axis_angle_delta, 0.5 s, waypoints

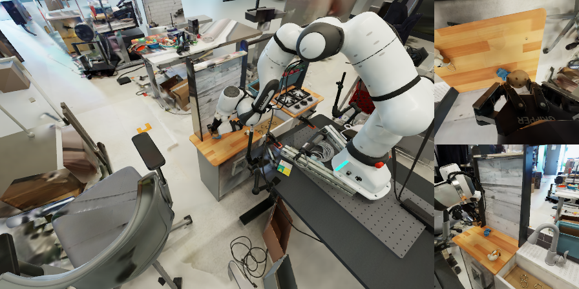R 573 341 98, 29 8 -95, 3 100 9, 46. Camera -109 727 884, 57 -33 -75, -50 -86 0

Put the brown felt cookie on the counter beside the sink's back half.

position: -1.3 -0.6 0.7; rotation: -0.44 0.90 -0.06 0.9; gripper: 0.5
